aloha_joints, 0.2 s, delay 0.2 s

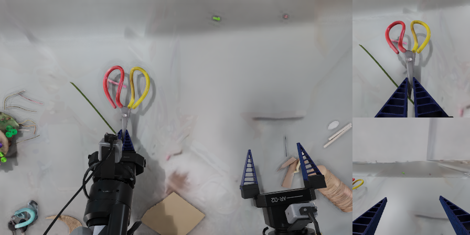R joints 11 -20 5 -134 -9 39 -81, 437 -229 174, 95 13 -27, 14 -99 1, 103. L joints -22 15 -26 -112 -4 81 57, 459 107 67, 68 -4 -74, -7 -100 -1, 12. Camera 571 -5 762, -11 -2 -99, 0 -100 2
[-0.386, 0.255, -0.445, -1.957, -0.065, 1.422, 1.003, 0.11, 0.194, -0.346, 0.083, -2.347, -0.166, 0.684, -1.414, 1.00]

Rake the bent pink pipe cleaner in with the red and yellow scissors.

[-0.545, 0.017, -0.667, -1.538, -0.450, 1.296, 0.598, 0.00, 0.194, -0.346, 0.083, -2.347, -0.166, 0.684, -1.414, 1.00]
